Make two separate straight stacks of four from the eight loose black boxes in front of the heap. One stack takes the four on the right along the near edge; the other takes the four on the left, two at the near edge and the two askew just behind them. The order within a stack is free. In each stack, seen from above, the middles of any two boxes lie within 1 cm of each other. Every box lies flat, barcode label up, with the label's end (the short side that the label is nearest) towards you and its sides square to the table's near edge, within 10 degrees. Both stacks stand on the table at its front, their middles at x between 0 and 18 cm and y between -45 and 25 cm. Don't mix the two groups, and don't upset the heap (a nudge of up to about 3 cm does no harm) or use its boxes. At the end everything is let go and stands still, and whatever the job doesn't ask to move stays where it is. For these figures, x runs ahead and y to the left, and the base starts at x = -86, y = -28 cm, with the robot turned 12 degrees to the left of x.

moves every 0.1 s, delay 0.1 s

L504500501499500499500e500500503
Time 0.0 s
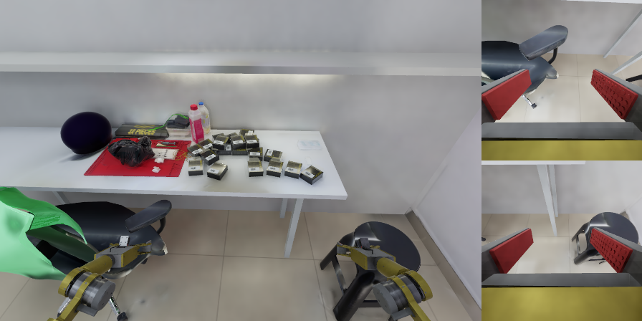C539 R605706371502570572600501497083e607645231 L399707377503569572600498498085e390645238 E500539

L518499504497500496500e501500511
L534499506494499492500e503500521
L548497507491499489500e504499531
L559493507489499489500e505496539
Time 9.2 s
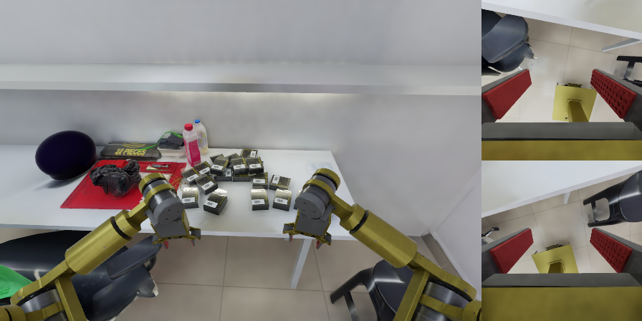C539 R554683364504599514596500472083e599619299 L447683361498599515599500513084e401623296 E500539

B518502500
B518501500
B519501500
B519502500
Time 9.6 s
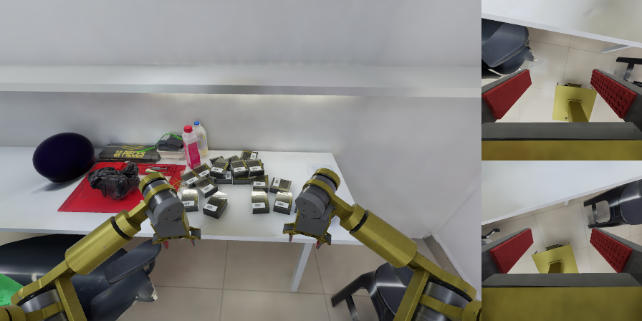C539 R554683360504599514595500470083e598620295 L447683360498599515599500511084e400623296 E500539

B519502500
B519502500
B518502500
B518502500
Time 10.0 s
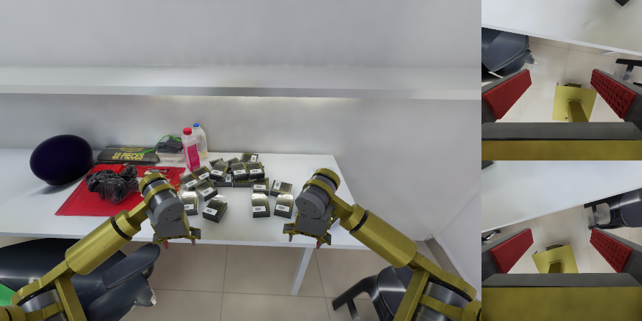C539 R551685359504599514596500471083e596622294 L445685357498599515599500512084e398625292 E500539

B518502500
B518502500
B518502500
B519502500
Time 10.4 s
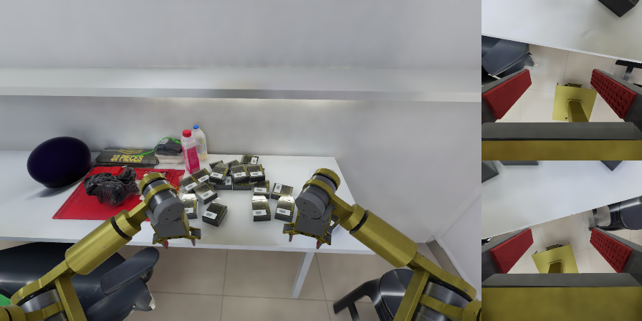C539 R555683358504599514596500471083e600620294 L448683357498599515599500512084e402624292 E500539

B519502500
B519502500
B518502500
B518502500
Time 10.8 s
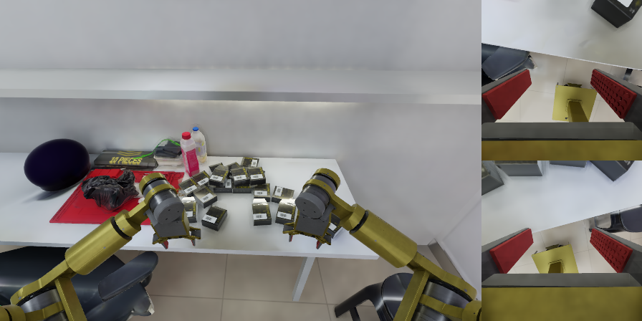C539 R555684361504599514596500471083e600621297 L449684360498599515599500512084e403625295 E500539

B518501500
B518501500
B519502500
B519502500
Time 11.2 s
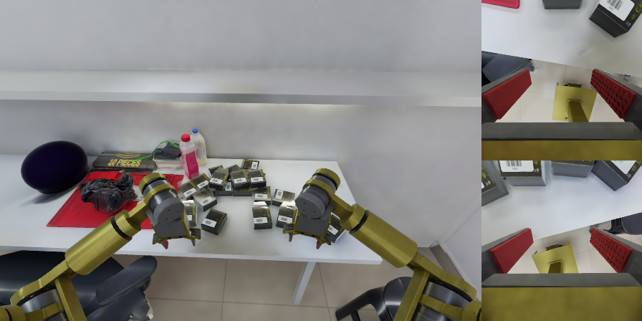C539 R554684364504599514596500471083e598621299 L447684363498599515599500512084e400624298 E500539

B519502500
B519502500
B518502500
B518502500
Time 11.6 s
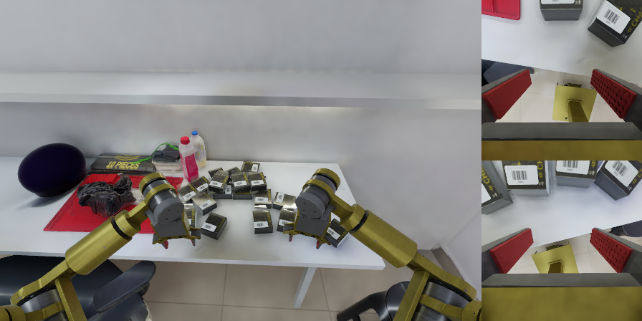C539 R554685364504599514596500472083e599621300 L447685362498599515599500512084e401625297 E500539

B518502500
B518502500
B519502500
B519502500
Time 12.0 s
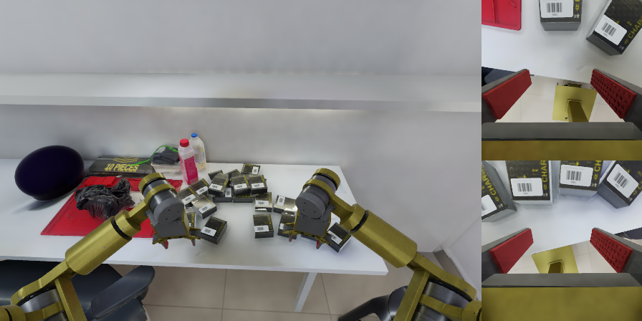C539 R555684361504599514596500471083e600620296 L448684359498599515599500512084e402624295 E500539

B519502500
B518502500
B518502500
B518501500
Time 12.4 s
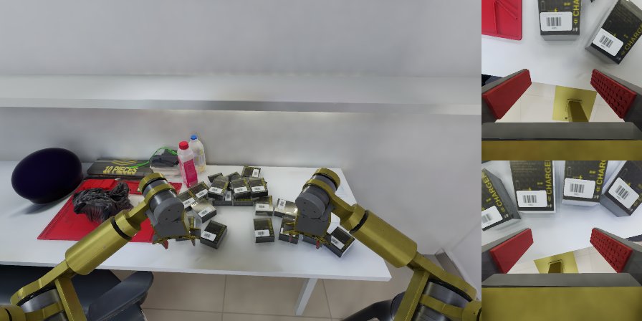C540 R553684361504599514596500471083e598621297 L447685360498599515599500512084e400625295 E500539

B518501500
B519502500
B519502500
B519502500
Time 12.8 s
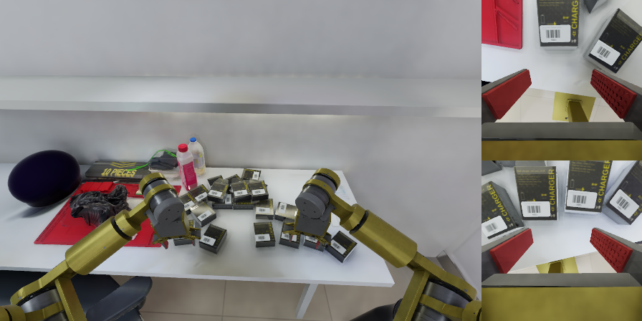C539 R556683360504599514595500470083e601620295 L450683360498599515599500511084e403624296 E500539

B518502500
B518502500
B518502500
B518502500
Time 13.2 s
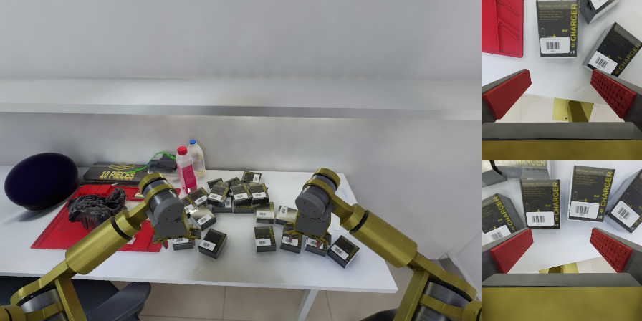C539 R554684361504599514596500471083e599621296 L448684360498599515599500512084e401624295 E500539

B519502500
B519502500
B519502500
B518502500
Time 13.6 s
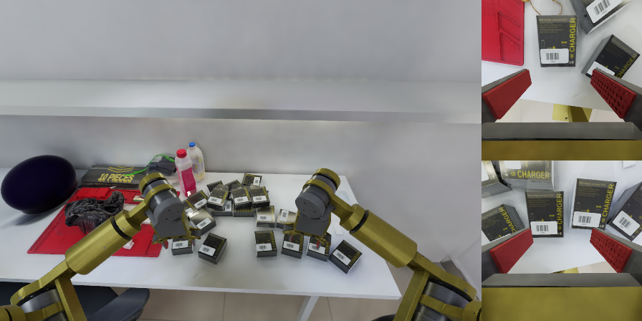C538 R553684361504599514596500471083e598620296 L446684361498599515599500511084e400624296 E500539

B518502500
B518502500
B518501500
B519501500
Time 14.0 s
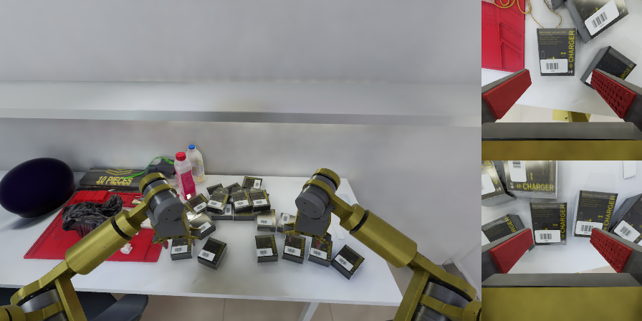C539 R555683363504599514596500471083e600619298 L448683361498599515599500512084e402623296 E500539

B519502500
B519502500
B513502500
B508501499
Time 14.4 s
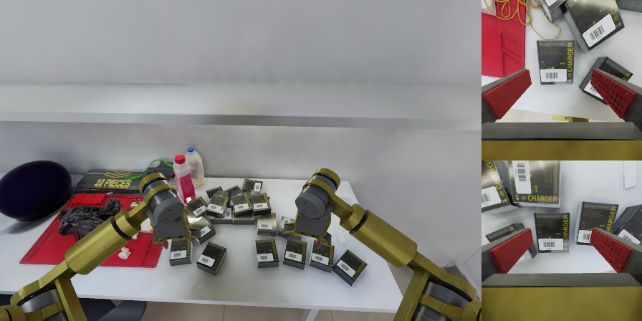C538 R556683362504599514596500472083e602620298 L449683359498599515599500513084e404623294 E500539

hold
hold
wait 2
L498506502e500500500
L496518505e497502497
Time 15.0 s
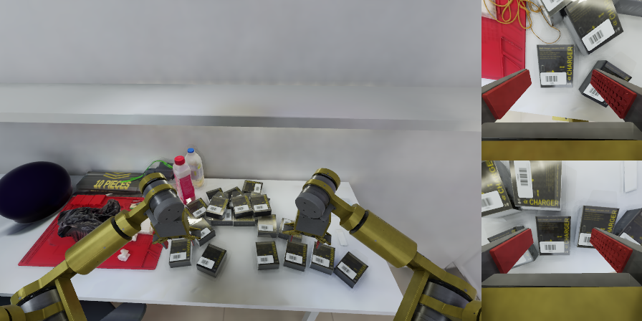C539 R552686360504599514596500471083e596623296 L445687359498599515599500512084e398627294 E500539

L495521505e497502497
L496511501e499501499
L499502500
hold
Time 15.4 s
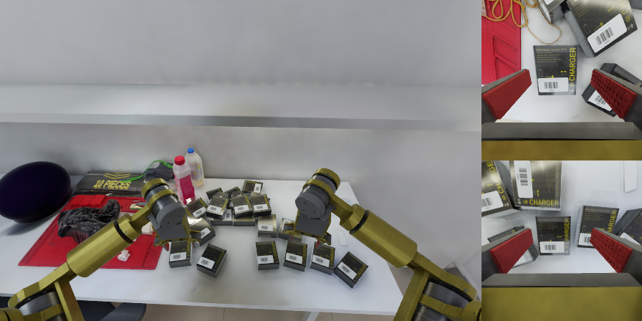C539 R552686360504599514596500471083e596623295 L444692361498599515599500511084e397627294 E500539

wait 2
R502507500e502503498
R505519502e504506494
R506521502e505506494
R504510500e503503497
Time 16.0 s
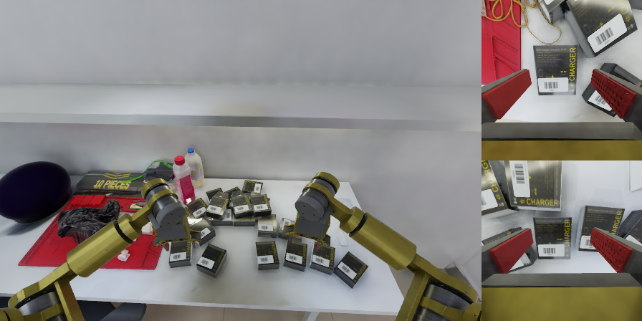C539 R552691361504599514596500471083e597624295 L444692361498599515599500511084e397627294 E500539

R501502500
hold
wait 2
R496500502 L498502501
R491501505 L496505501499499501500
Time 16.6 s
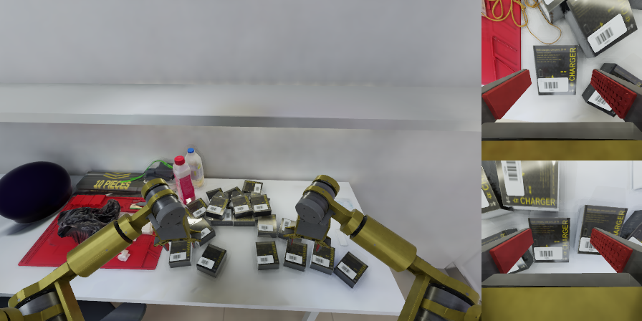C539 R553693361504599514596500471083e597624294 L444692361498599515599500511084e397627294 E500539

R489501505 L496507500
R489500506 L498507500
R492504505 L498507500
R495507503e502496504 L499508500
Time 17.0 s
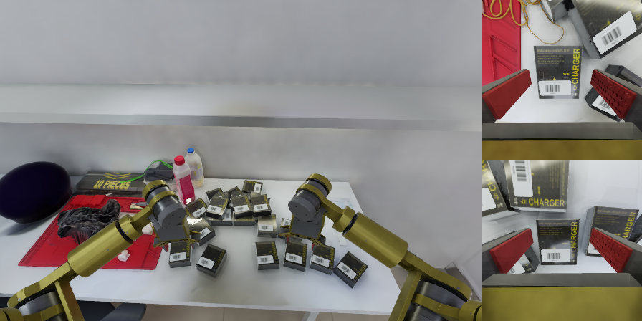C539 R549694363504599513596500471083e594623296 L443695361498599515599501512084e397628293 E500539

R499509501e506498503 L499508499
R503511500 L499507499e494500500
R502507499 L499505500e494499501
R501506500 L498504500
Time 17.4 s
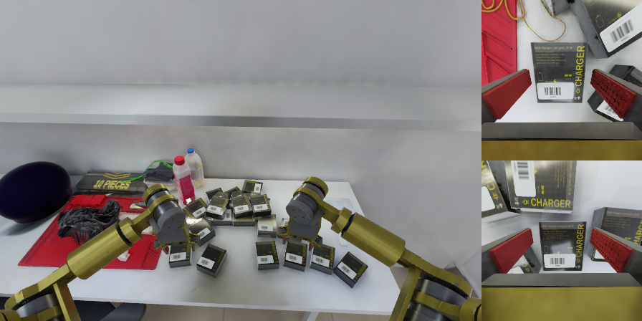C539 R548697364504599514596500471083e594622297 L442698361498599514599501512084e396628293 E500539

R501508500 L500505500
R501507500 L500505500
R501507500 L500505500
R500507500 L500505499
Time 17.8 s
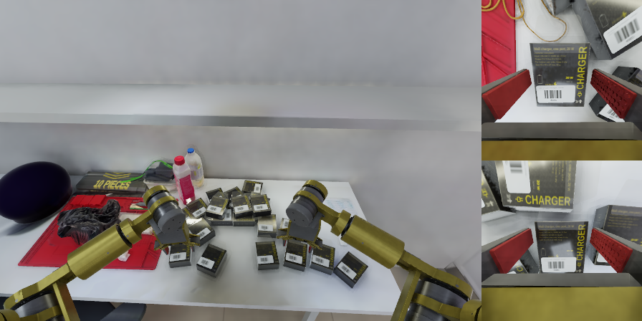C539 R548700364504599514596500471083e595622296 L442700361498599515599501512084e395628293 E500539

R500507500 L500504499
R500505500 L500503500
R500502499501500500460 L500502500500500500460
R500500500501500500460 L500501500500500500460
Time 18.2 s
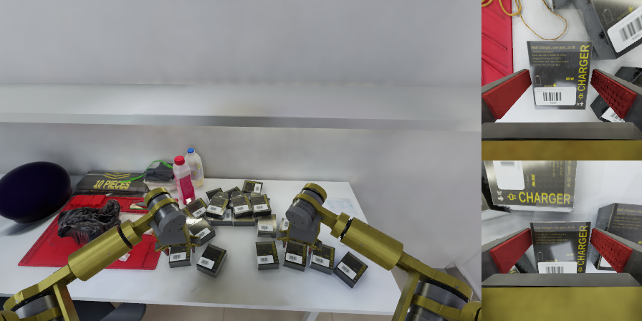C539 R548702364504599514596500471078e595623295 L442702361498599515599501512080e395628292 E500539

R500500500500500500460 L500500500500500500460
R501500500500500500460 L500502497500501500460
R500500500500500500460 L500500498500500500460
R500500500500500500460 L500501499500500500460
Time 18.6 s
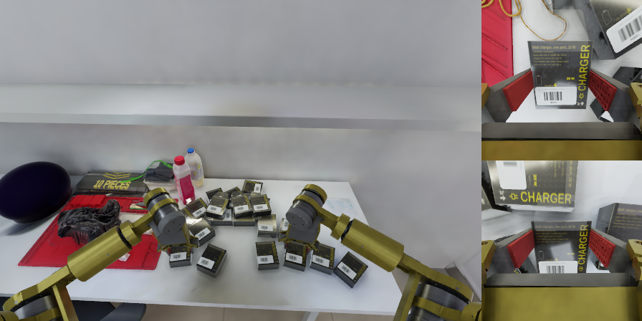C539 R548702364504599515596501471070e595623295 L442701361498599515599500512071e395629292 E500539

R500494500 L500494500
R500488500 L500488500
R500487501 L500487500
R500487501 L500487500
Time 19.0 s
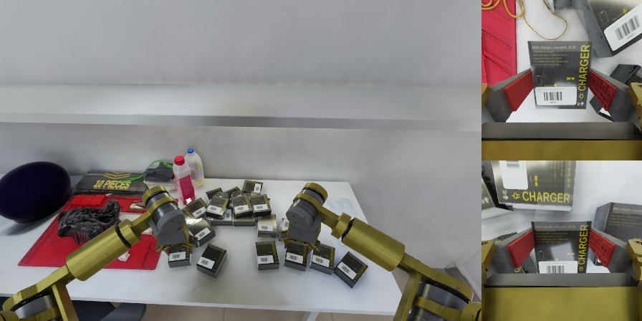C539 R548700363504599515596500471070e595623295 L442699361498599515599501512071e395628292 E500539

R500492500 L501492501
R499498500 L501498501
hold
hold
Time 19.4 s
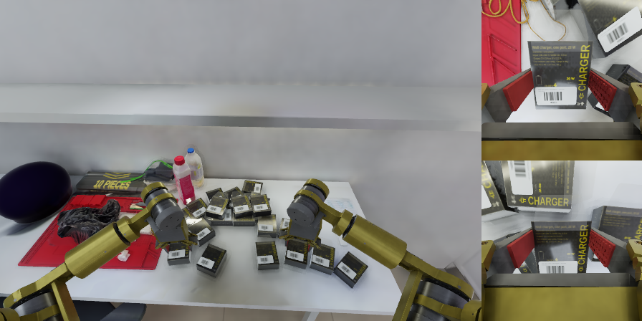C539 R548697364504599515596500471071e595622296 L442696361498599515599501511071e395628293 E500539

R500495496500498500490 L499501499500501500490
R500492491500497499490 L499501498500502500490
R499492491500497499490 L499502497500502500490
R499493490500497500490 L499502497500503500490
R500494488500496500490 L499502498
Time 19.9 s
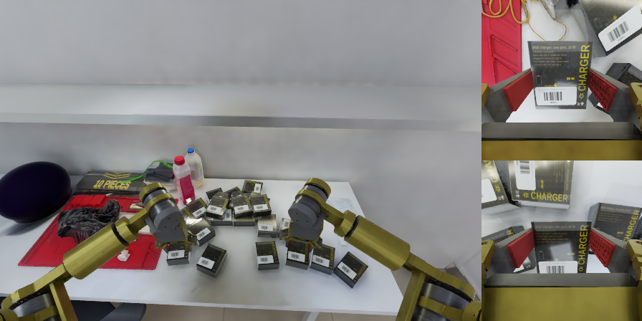C539 R548694361504599515597500474071e596623296 L442696360498599515599500510071e394628293 E500539

R500495488500496500490 L499502498500502500490
R499497487500496500490 L499502497500503500490
R499499487500496500490 L499503497500503500490
R500500487499496500490 L499502498
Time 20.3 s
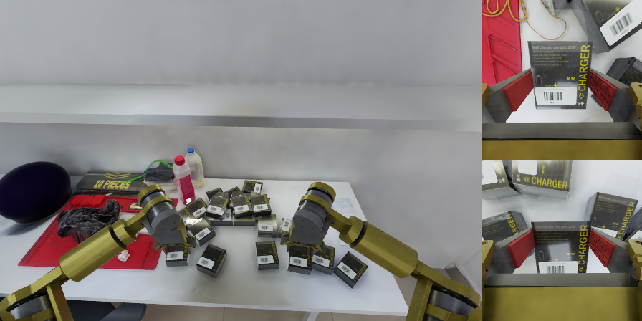C539 R548691355503599515598500480071e598625293 L441697359499599515600500505071e393628292 E500539

R500500487499496500490 L499502498499502500490
R500500487500496500490e501511488 L499502498500503500490
R500500487500496500490e499512487 L499502498500503500490
R498502486500496501490 L499503497
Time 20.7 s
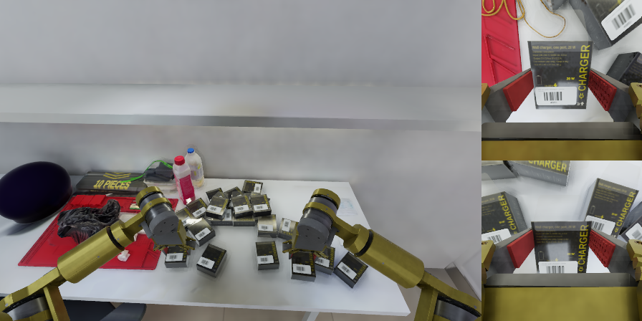C539 R548692349503599515599499487071e600628290 L441698358499599515600500502071e392629292 E500539

R499503486500495501490 L499502498500502500490
R500503487500496500490 L499502498500503500490
R500507491e497509488 L499502498
R500512494500498500490e496510487 L499503498500502500490
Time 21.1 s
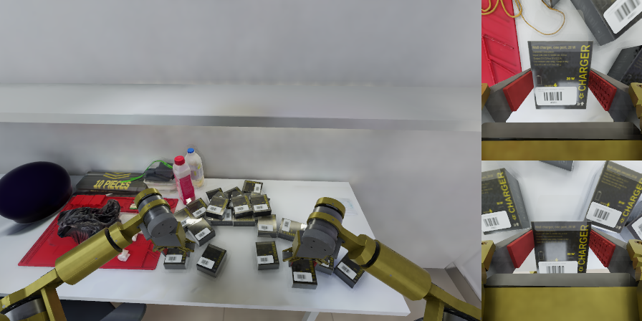C539 R548693344501599515600500492071e601631286 L440699358500599515600500498071e390629291 E500539

R499512493 L499503498
R500512495500499500490 L499503499
R500512498 L500503499500501500490
R501512498 L500502499
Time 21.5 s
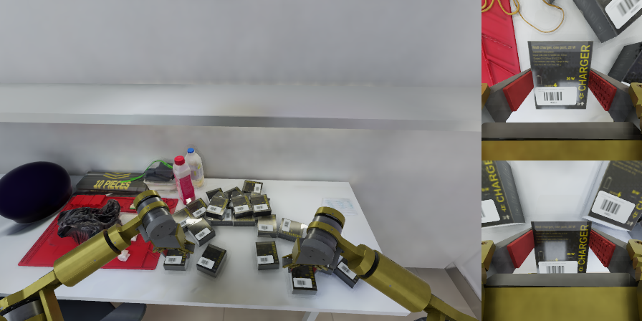C539 R547698342501599515600500494071e600635282 L440700357500599515600500496071e390630291 E500539

R500508499e494505492 L499502500
R500505499e492505492 L500504500
R498505499 L500505500
R500504500500499500514 L500503500500500500514
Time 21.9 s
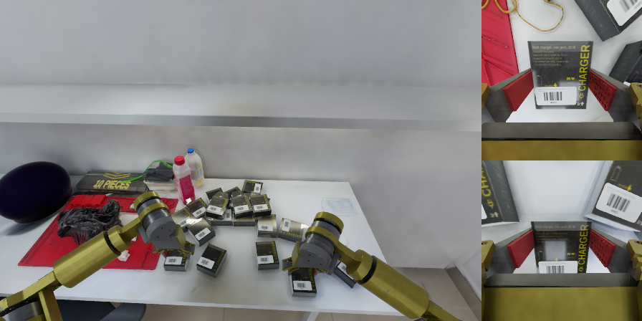C539 R548701342501599515600500494071e599636279 L440701357501599515600500496071e389630290 E500539

R500501500500499500514 L500501499500500500513
R500500500500500500512 L500501499500500500512
R500500500500500500507 L500500500500500500507
R500494500e494501499 L500494500
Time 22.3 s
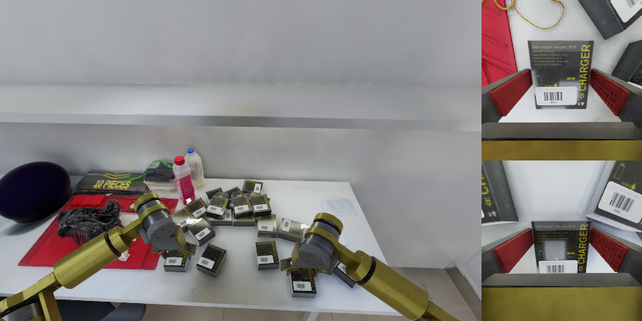C539 R548702342501599515600500495081e599636279 L440701357501599515600500496081e389630290 E500539

R500487500e493500500 L500488500
R498486500 L500487500
R499487500 L500486501
R499486501 L500486501
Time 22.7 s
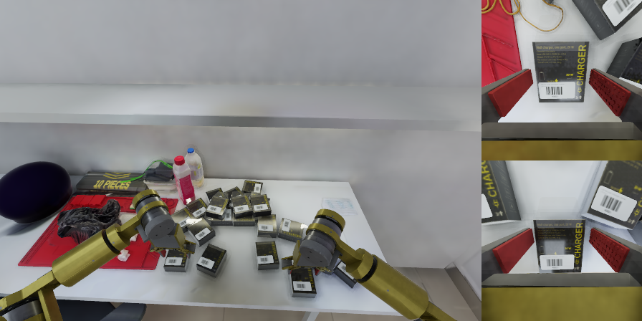C539 R548698341501599515600499495081e598636279 L440698356500599514600500495081e389629291 E500539

R499486501 L500487500
R499492501 L501493500
L501498501
hold
